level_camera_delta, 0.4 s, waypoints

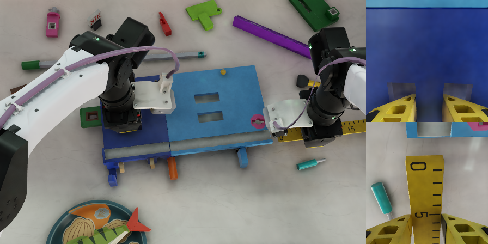R 273 806 343, -1 100 0, -15 0 99, 25. L -77 817 372, 10 99 5, 15 4 -99, 21. Camera 859, 4 91 41, 100 -4 0

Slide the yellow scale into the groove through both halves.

R485505506500498500475 L500500500500500500479
